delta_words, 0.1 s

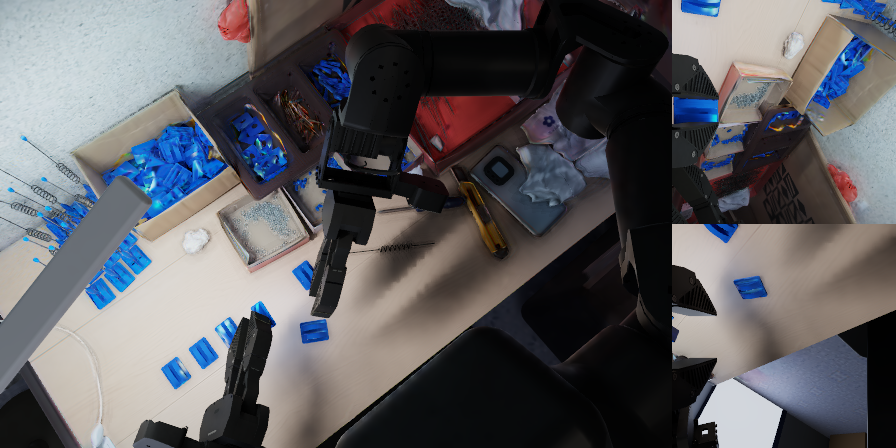R -22 806 82, -26 65 -71, 8 -72 -69, 41. L -119 818 47, 8 44 89, 61 -73 31, 22. Camera 943, 0 97 23, 100 0 0

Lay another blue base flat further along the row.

R right 15 down 23 away 1 tipaway 14 ccw 3 tipright 3 open 1 L left 3 down 19 away 10 tipnear 10 ccw 1 tipleft 11 close 10
